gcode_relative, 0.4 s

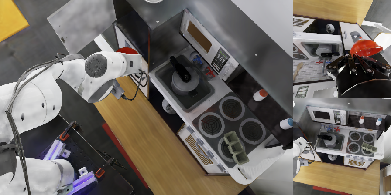R 566 35 147, 51 7 -85, 3 99 11, 9. Camera 269 -296 1056, 23 21 -95, 67 -74 0

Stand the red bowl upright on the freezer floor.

G91 G1 X10.8 Y25.5 Z-4.3 A-0.3 B-1.2 C-3.0 S0.2
